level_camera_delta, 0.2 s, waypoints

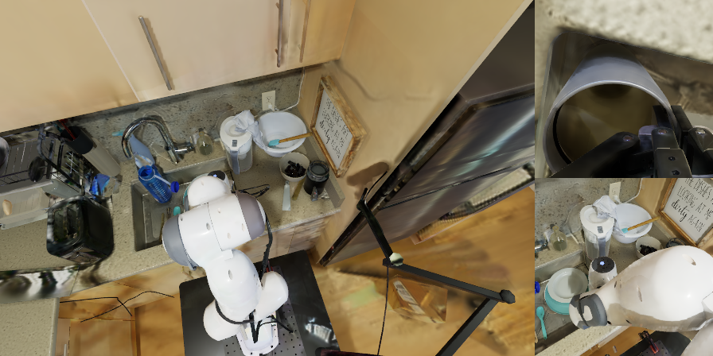R -199 1131 461, -3 100 -3, -85 -4 -52, 8. Camera 1309, 0 86 51, 100 0 0

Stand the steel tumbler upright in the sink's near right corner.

R499506499500500501492
